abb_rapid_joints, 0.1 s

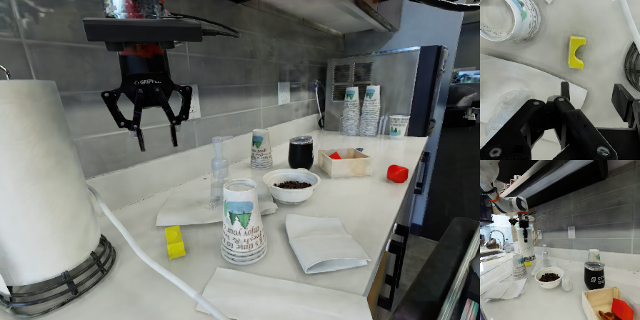R joints 44 14 0 -101 0 114 60, 450 429 217, -1 -2 -100, 28 96 -2, 49. Camera 44 558 302, 76 -58 -30, -62 -79 -6
MoveAbsJ [43.8,13.6,-0.2,-101.2,-0.1,113.8,59.6], vmax, fine, tool0;
g_MoveTo 48.6;

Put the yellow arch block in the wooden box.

MoveAbsJ [43.7,19.6,-0.1,-109.6,0.2,128.9,59.3], vmax, fine, tool0;
g_MoveTo 48.0;
